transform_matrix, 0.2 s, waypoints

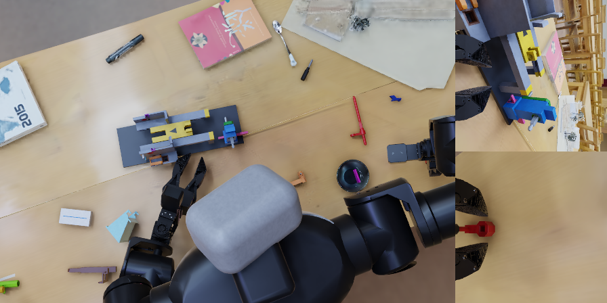R 80 -586 21, -8 -25 -96, 95 -31 0, 40. L 316 38 42, 69 -59 -42, -65 -76 0, 28. Camera 96 24 1403, 15 -6 -99, -35 -94 0
right matrix: 0.298 0.951 -0.076 0.080 0.918 -0.308 -0.251 -0.586 -0.263 0.005 -0.965 0.021; gripper: 0.040
left matrix: 0.317 -0.646 0.694 0.316 -0.269 -0.763 -0.588 0.038 0.910 -0.001 -0.416 0.042; gripper: 0.028

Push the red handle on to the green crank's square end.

right matrix: 0.297 0.952 -0.077 0.079 0.918 -0.307 -0.251 -0.587 -0.262 0.004 -0.965 0.016
left matrix: 0.318 -0.647 0.693 0.316 -0.269 -0.763 -0.588 0.038 0.909 0.001 -0.416 0.042; gripper: 0.030
